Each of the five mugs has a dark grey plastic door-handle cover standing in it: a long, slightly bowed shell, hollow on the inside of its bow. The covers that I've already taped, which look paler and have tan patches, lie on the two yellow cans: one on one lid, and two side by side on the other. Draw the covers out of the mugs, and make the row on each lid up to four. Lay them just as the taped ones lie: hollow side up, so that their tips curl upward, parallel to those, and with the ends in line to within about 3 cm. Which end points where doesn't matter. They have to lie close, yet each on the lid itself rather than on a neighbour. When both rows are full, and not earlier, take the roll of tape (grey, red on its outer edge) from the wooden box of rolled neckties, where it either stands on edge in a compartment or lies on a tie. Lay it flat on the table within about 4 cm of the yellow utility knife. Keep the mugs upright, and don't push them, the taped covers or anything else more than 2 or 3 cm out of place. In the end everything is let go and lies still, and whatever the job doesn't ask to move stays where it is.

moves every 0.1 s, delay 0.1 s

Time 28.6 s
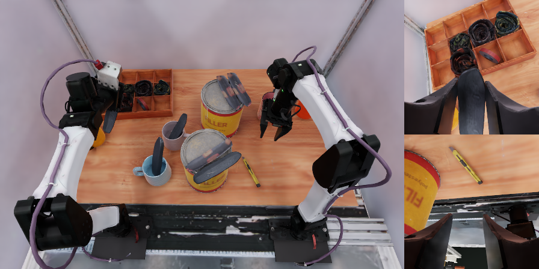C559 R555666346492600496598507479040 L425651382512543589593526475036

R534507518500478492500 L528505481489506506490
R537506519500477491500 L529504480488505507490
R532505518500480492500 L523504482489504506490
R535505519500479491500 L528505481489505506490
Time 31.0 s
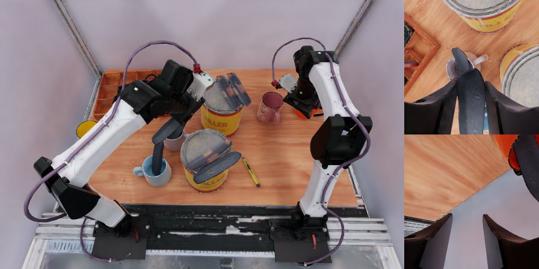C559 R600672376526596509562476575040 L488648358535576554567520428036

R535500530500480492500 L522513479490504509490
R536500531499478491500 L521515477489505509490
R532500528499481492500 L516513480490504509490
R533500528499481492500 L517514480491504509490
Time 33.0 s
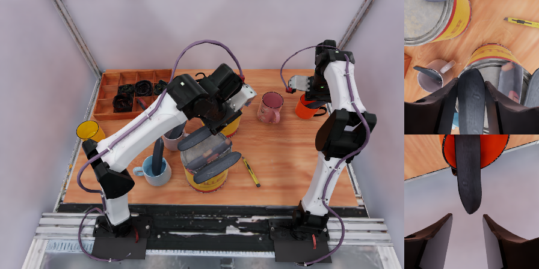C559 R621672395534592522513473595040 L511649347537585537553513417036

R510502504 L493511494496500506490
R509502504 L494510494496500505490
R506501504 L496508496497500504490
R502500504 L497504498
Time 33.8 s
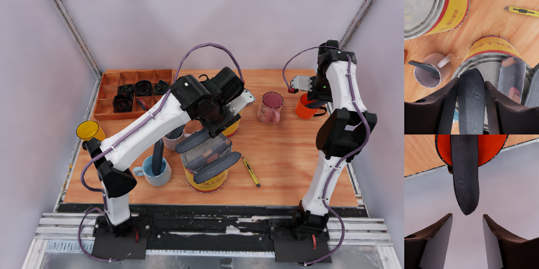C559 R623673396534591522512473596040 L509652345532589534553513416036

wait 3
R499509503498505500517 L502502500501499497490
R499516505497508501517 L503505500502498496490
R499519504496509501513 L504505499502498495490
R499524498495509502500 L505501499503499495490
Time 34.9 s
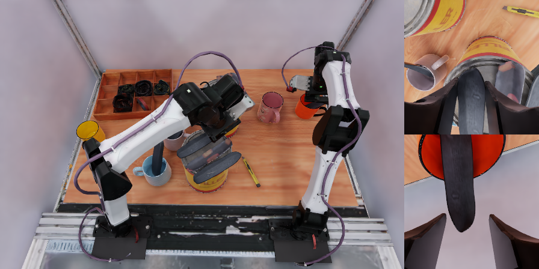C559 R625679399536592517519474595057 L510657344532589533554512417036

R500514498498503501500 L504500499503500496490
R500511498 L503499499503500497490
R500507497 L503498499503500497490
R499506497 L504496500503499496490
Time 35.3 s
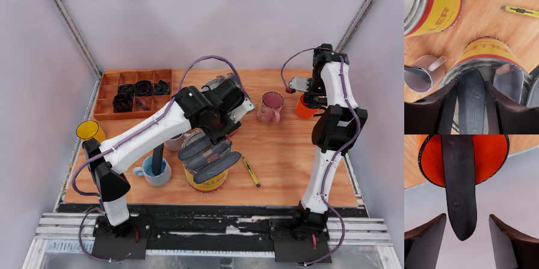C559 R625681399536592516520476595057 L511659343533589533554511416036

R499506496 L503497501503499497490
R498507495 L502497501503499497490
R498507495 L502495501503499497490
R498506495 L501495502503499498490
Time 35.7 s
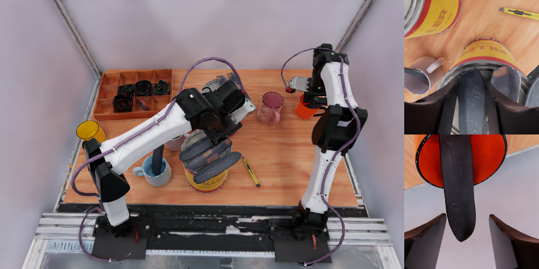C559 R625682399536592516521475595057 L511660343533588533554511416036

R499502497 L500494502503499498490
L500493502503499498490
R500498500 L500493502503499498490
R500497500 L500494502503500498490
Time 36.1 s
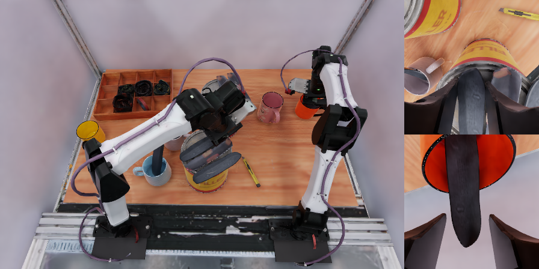C559 R625684398535592514522477595057 L512660343533588533554511417036

R500498500 L500495501
R500498500 L499498501
R500498500
R501498500 L500502500
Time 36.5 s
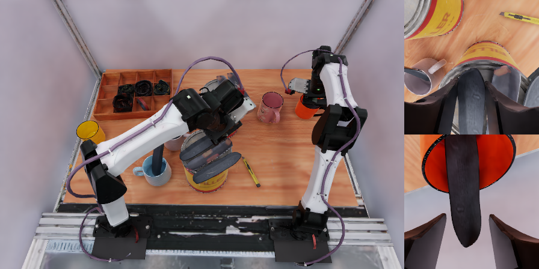C559 R625684398535592514522477595057 L512658343535586536555512417036

R500498500 L500502500
R500498500
R500498500
R500498500
R500498500500500499460 L500501500500500500514
R500498500500500499460
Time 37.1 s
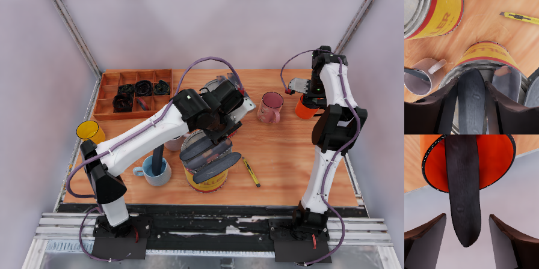C559 R625683398535592514522477595051 L511659343535586536555512417036

R500498500500500500460
R500498500500500500464 L500501500500500500492
R500498500500500500464 L500501500500500500491
R500498500500500500464 L500501500500500500493
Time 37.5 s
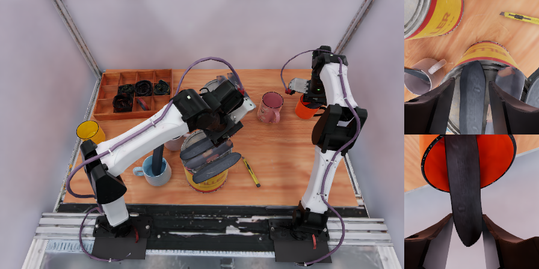C559 R625683398536592514522477595036 L511659343535587536555512417044

hold
hold
hold
R500487494503503499490 L499494500
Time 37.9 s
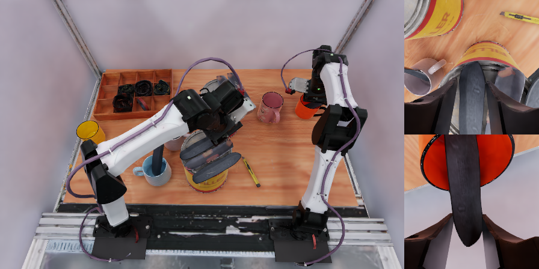C559 R625683398536592515522476595036 L512659343535587536555512417040

R500473489506507498490 L497489500
R500461485509510498490 L496485500
R499448479515514499490 L491471499
R497441475519516501490 L486461497
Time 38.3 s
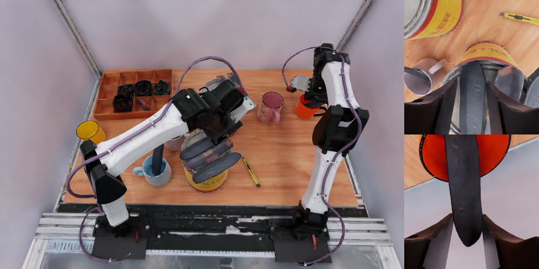C559 R625678397538591516527472592036 L512657343536586536555512417040

R490452474521516504490 L475468498500497500500
R485465476523516507490 L466483498500494500500
R473485484522515511490 L456500500500491501500
R462497496523514514490 L452500502502489498500
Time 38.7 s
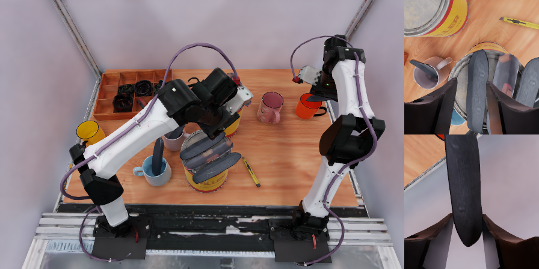C559 R623663387539588526541458581036 L507647343538584539557512419040

R452500511522512516490 L460495505505488495500
R447500519520511517490 L469492507506489492500
R447497522518510517490 L475494509506489492500
R448494519516510516490 L478499509505489493500
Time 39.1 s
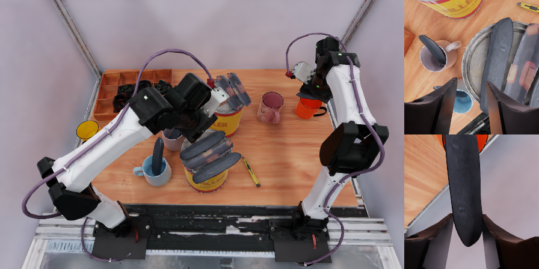C559 R611662386533588535554452569036 L493647341536581545564513424040

R449491518515509516490 L478502508504489494500
R448489517514509516490 L479501508504490493500
R460493513510507513490 L485500508504492494500
R460495509509506513490 L486500507504492494500
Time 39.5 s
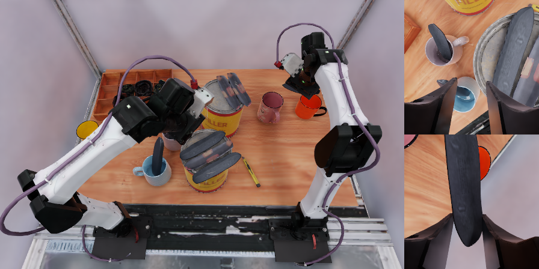C559 R597659390525586544565451559036 L486648342536578551570513430040

R458499505508506514490 L486502507504492494500
R452499503508506515490 L482506506504491494500
R459498503507504513490 L485504507503492494500
R458493501508504513490 L487503506504492494500
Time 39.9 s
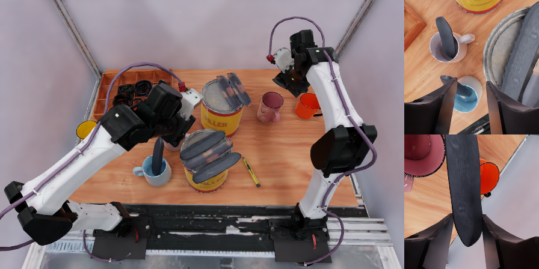C559 R585659391520586548572454552036 L480650342536575556575513435040

R458488499510505513490 L489504507504492493500
R453483497511505514490 L486509506504491494500
R459483498510503513490 L488507506503492495500
R460483497510504513490 L490505507504492494500
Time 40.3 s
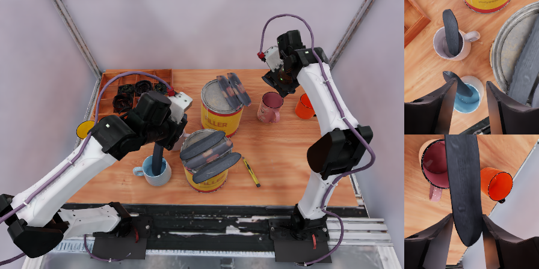C559 R574657390514585551577459548036 L475652341536571560578512439040

R460483498509505513490 L490507508504492493500
R454481497509505514490 L487512507504491493500
R461482499509503511490 L490508506503493494500
R461479497509504511490 L491508506504492494500
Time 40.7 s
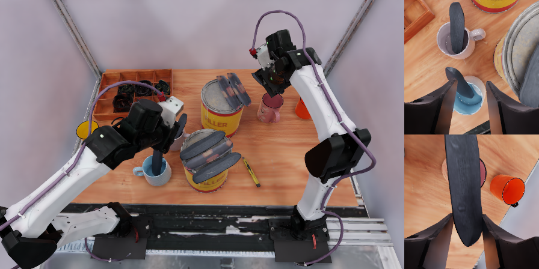C559 R562654388508583555582464544036 L471656341535568564582511444040

R463480495508505511490 L490509507505492493500
R463478495508505511490 L488514506504491493500
R458478493508505511490 L485516505505490493500
R456482491506506511490 L486515506506489492500
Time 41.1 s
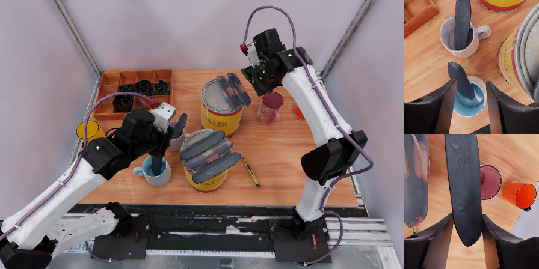C559 R551650386502581559586469540036 L467660340534564569586509449040

R465486493505506509490 L489513507505490493500
R464491493504506509490 L489513507505490492500
R462498494503507508490 L489513508506490492500
R461502494502507507490 L489515507505490492500
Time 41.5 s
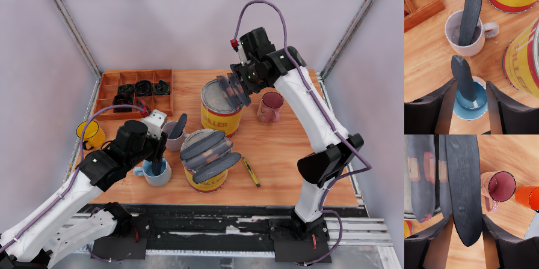C559 R540645382497578562590475536036 L463666340532559574589507456040

R455506493502507507490 L489515507504490493500
R456511494501507507490 L492511508504491493500
R460514494500508506490 L493510508504491493500
R468512497501508506490 L494509507503493494500
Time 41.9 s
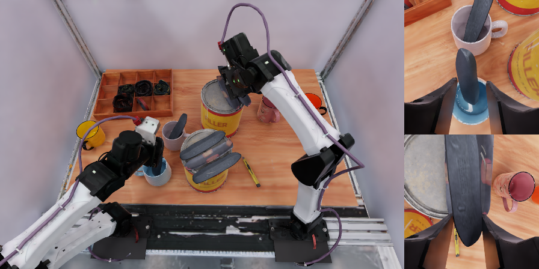C559 R527645377495577563592480533036 L459672339530554578592504462040

R473511499501507505490 L495507506502493495500
R478510500501507504490 L496504506501494496500
R481512502501506503490 L497504505501494496500
R482513503501505503490 L497504505500495497500
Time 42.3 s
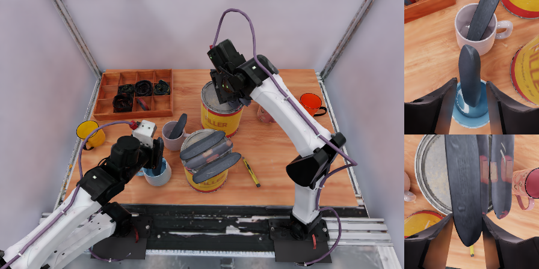C559 R520647375494577563595484528036 L457674340528552581594501466040

R484512503501504502490 L497504504500495497500
R485511503501503502490 L497503505500496497500
R485512504501503501490 L497504504500496497500
R485513504 L497504504500496498500
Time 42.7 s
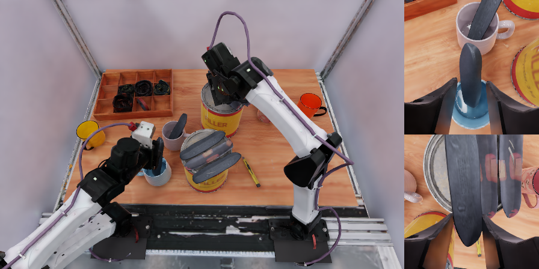C559 R517648373494577563596486525036 L457675340527551582595500468040

R484514504500502501490 L498504504500496498500
R487512505 L498502504500496498500
R490510506 L499501504500497498500
R492508506 L500500504500497498500
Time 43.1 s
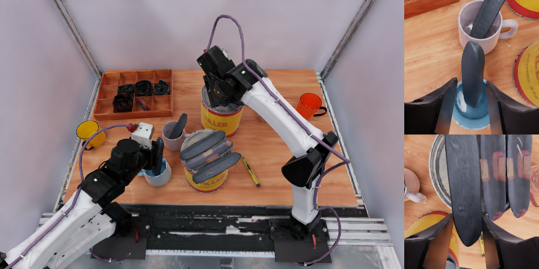C559 R514650373495578563596487525036 L456676340526551582595500470040

R492507506 L500500504500498498500
R492507506 L500501504
R493507506 L500501503
R493506506 L500502502
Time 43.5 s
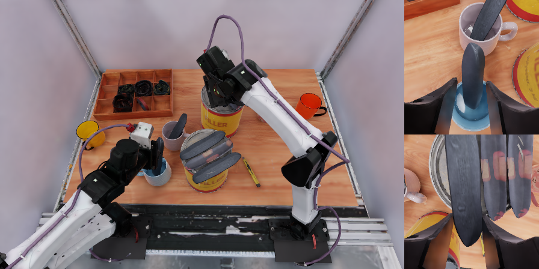C559 R514650373495578563596487524036 L456676340526549583596499471040

R494505505 L500502501
R497503504
R499502502
hold
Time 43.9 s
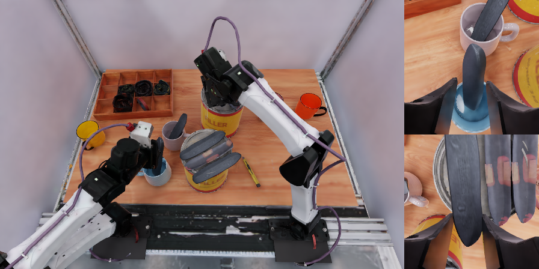C559 R512651374495577564596487524036 L456676341525550583596498472040

R501502500
R501502499
hold
hold
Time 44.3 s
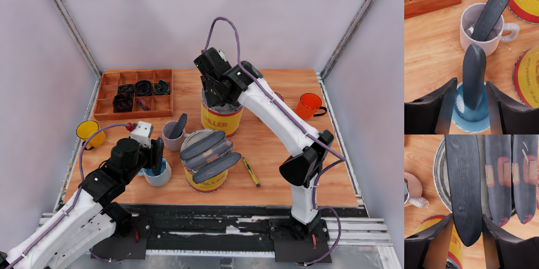C559 R512651374495577564596487523036 L456676341525550583596498472040

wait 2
R504503499499502500490 L505507508501500501518
R506506498498503501490 L508512514502501501518
R507507498498503501490 L509513515502501501513
R507504500 L509510516503501500500
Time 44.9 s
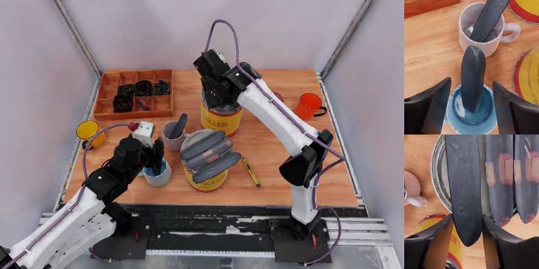C559 R513654374497578562596486523036 L457680342525551582596499472058

R505499502502501503490 L509501517505501499500
R505495502503501504490 L508499518505501499500
R506491502503501504490 L507499516505502500500
R507488502503501504490 L505500513504502501500
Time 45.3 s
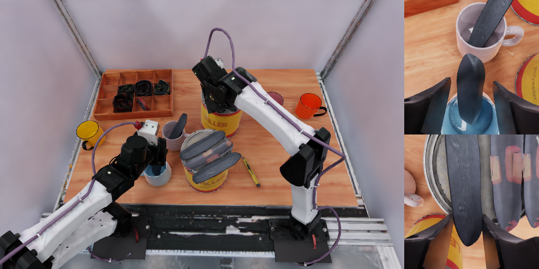C559 R513659374498580560596485523036 L459683346524551583596498473058

R508490503503501504490 L505499511504502501500
R509492502503501504490 L504498510503502501500
R510493503502501503490 L503496508503502500500
R510495503 L502496506503502500500
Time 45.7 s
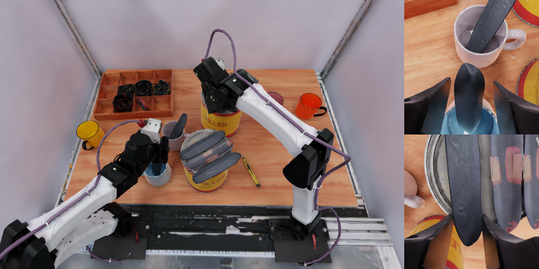C559 R513659374497579562597486522036 L460685349524551583596499472058

R510496503 L502495503503502501500
R510496502 L502495502503502501500
R510496502 L501497501
R510496502 L501497501
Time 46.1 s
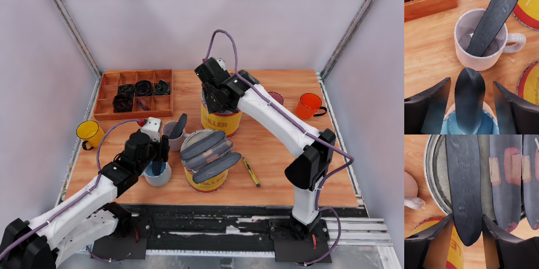C559 R513659374496578563597487522036 L460685350525550583596498472058

R510496502 L501498500
R510496502
R509496501
R506496499
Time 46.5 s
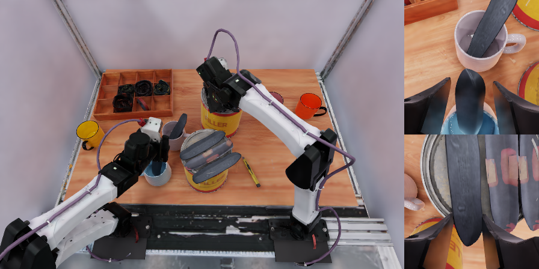C559 R514659375496578563597488521036 L460684350525549583596500471058

R502497497
R500497496
R499497496
R499497497
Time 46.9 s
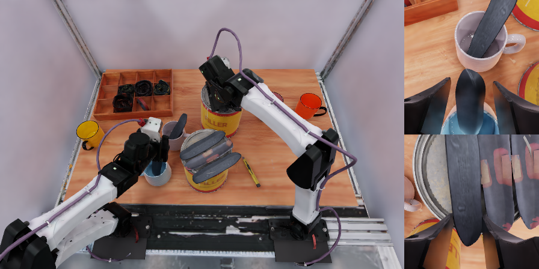C559 R516659375497578562597488520036 L460684350525549584596500471058

R498497497
R498497498
R498497498
R498497499
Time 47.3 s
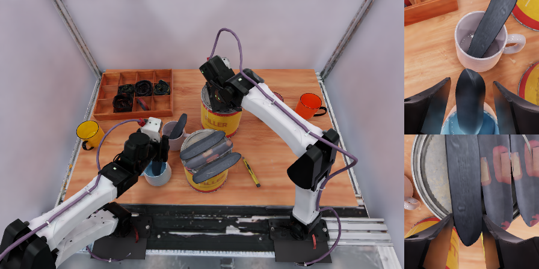C559 R516659375497578562597487521036 L460684350525549584596500471058

R498497500
R498497501
R499498501
R499498501
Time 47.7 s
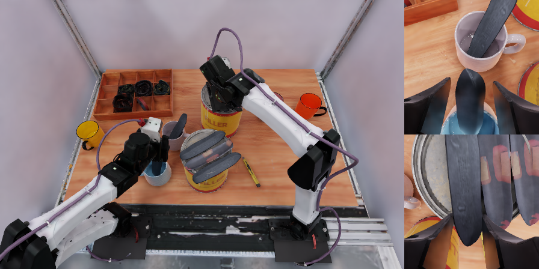C559 R516659374497578562597488521036 L460684350525549584596500471058

R499498501
R499498501
R499499501
R499499501
R499498501
R499499501
R499499501
R499499501
R498499501501496500490 L500500500499500500460
R498500501501492500490 L500500500499500500460
R498500501501492500490 L500500500500500500460
R498501501501494500490 L500500500500500500465
